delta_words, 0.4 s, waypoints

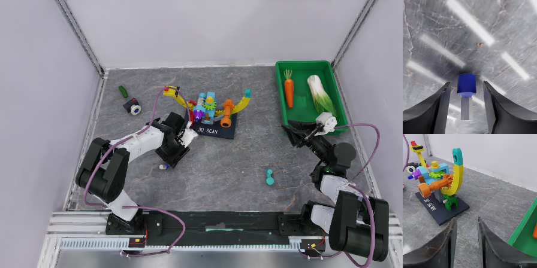R 262 746 441, -63 -15 76, 77 0 64, 24. L -161 929 386, 11 99 10, 70 -1 -71, 42. Camera 948, -4 88 48, 100 4 0

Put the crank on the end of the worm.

R right 0 tipaway 0 close 1 L down 1 away 1 tipaway 0 close 35
